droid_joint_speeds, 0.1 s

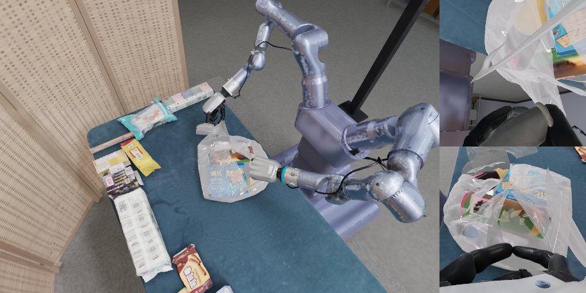R joints -3 -62 34 -113 -65 32 4, 331 -297 137, 6 76 -64, 100 -6 3, 0, tips -9 103 102, -32 113 133, -36 84 91, -54 79 83, -68 78 71. L joints -74 -76 5 -111 62 47 4, 270 -32 140, -55 -52 -65, 67 -74 2, 0, tips 11 101 105, 33 111 137, 30 73 86, 44 80 72, 60 82 59. Camera 666 343 1007, -27 -51 -82, -88 48 0

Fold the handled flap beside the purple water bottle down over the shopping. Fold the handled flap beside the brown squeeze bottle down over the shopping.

[0.87, -0.21, -0.50, -0.21, 0.78, 0.53, -1.20, 1.00, 0.000, 0.000, 0.000, 0.000, 0.000, 0.000, 0.000, 0.000, 0.000, 0.000, 0.000, 0.000, 0.000, 0.000, 0.000, -0.58, -0.38, -0.13, 0.67, -0.09, -0.44, 0.01, 1.00, 0.000, 0.000, 0.000, 0.000, 0.000, 0.000, 0.000, 0.000, 0.000, 0.000, 0.000, 0.000, 0.000, 0.000, 0.000]
